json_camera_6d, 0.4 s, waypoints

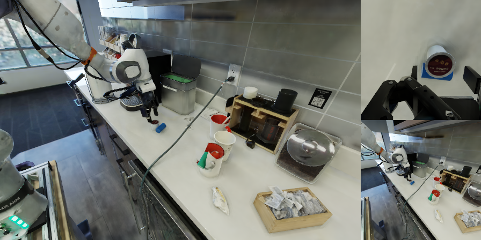R -146 -11 839, 15 86 49, 32 -51 80, 70. Camera 521, 1 -84 -54
{"arm": {"position": [-0.146, -0.011, 0.839], "rotation": [-0.935, -0.038, 0.353, 0.322, -0.512, 0.796], "gripper": 0.070}}

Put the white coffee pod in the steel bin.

{"arm": {"position": [-0.141, 0.021, 0.861], "rotation": [-0.934, -0.033, 0.357, 0.322, -0.512, 0.796], "gripper": 0.070}}
